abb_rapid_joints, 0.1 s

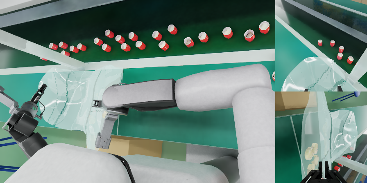R joints 64 -10 -91 -87 -21 12 43, 222 354 158, 1 74 -67, 12 66 74, 4. L joints 26 30 -59 -117 -72 65 38, 263 667 205, 51 57 -64, 75 -67 0, 70. Camera 155 -208 866, 15 50 -85, 9 -87 -49
T_ROB_R: MoveAbsJ [64.0,-9.8,-91.2,-87.3,-21.1,11.7,42.9], vmax, fine, tool0;
T_ROB_R: g_MoveTo 4.4;
T_ROB_L: MoveAbsJ [26.4,29.7,-58.8,-117.4,-71.7,64.6,38.5], vmax, fine, tool0;
T_ROB_L: g_MoveTo 70.4;

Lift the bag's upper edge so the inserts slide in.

T_ROB_R: MoveAbsJ [70.5,-11.0,-88.6,-89.0,-15.5,13.6,48.4], vmax, fine, tool0;
T_ROB_R: g_MoveTo 0.0;
